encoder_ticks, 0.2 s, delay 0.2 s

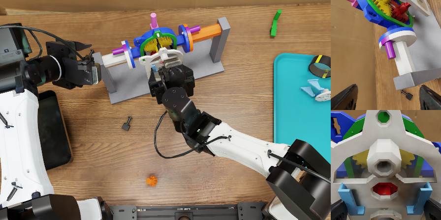R joints 48 99 54 26 33 10, 396 50 211, 94 24 -24, 25 -97 2, 74. L joints 16 88 89 -58 40 108, 382 243 305, 58 -52 -63, -71 6 -70, 61. Camera 30 42 908, 33 2 -94, -2 -100 -2
2589,3170,2657,2349,2420,2157,74,2231,3047,3056,1394,2508,3275,61

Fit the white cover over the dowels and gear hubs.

2587,3183,2673,2348,2426,2169,62,2238,3044,3048,1402,2494,3264,61
